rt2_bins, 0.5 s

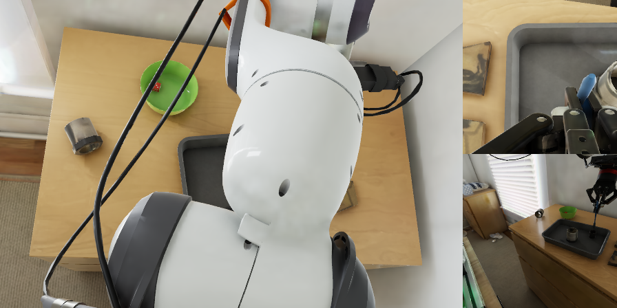R 565 -282 158, -60 -12 -79, -20 98 0, 7. Camera 287 4 850, 32 -20 -93, 4 -97 23

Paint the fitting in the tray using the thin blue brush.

0 128 129 106 128 127 128 254
